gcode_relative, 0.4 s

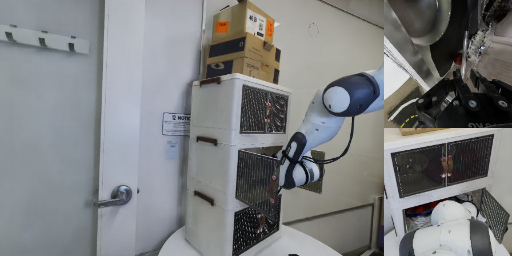R 746 -384 345, 65 -45 -62, 61 -19 77, 26. Camera 152 570 628, 82 -57 -4, -57 -82 5

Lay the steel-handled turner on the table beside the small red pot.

G91 G1 X0.0 Y-0.2 Z0.3 A0.1 B0.2 C-0.1 S26.5
